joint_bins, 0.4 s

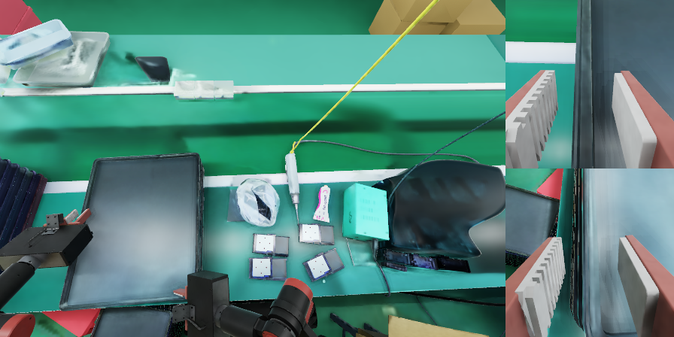R joints 136 -112 -124 -57 41 70 -56, 349 185 156, 11 71 -69, 98 4 19, 28. L joints -95 -79 95 -110 -3 65 -11, 564 480 154, 76 2 -64, 3 -100 0, 27. Camera 424 23 763, 40 -4 -91, -4 -100 3

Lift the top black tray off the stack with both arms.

127 128 128 129 128 126 127 95 129 128 128 130 128 126 128 95
